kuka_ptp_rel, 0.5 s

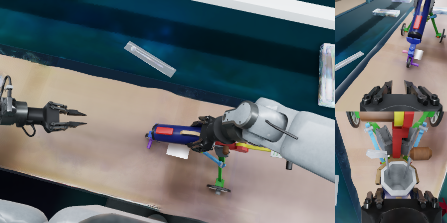R joints 71 50 -121 123 -101 20 21, 330 -48 209, 0 45 -89, -100 0 -1, 54. L joints 58 16 17 -110 -56 -20 36, 310 292 171, 29 -74 -61, -93 -37 1, 28. Camera 136 -28 1060, 28 7 -96, 24 -97 0

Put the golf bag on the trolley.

R: PTP_REL {A1 -1.33, A2 0.36, A3 -0.03, A4 -0.14, A5 -0.28, A6 -0.45, A7 -1.07}
R: GRIP(43.5)
